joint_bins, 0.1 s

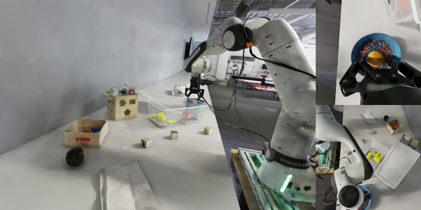R joints -28 33 -33 -96 22 123 5, 374 -555 62, -1 1 -100, 96 28 -1, 73. Camera 357 616 358, 23 -93 -29, -96 -27 8

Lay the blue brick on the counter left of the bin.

128 127 128 128 128 127 128 211
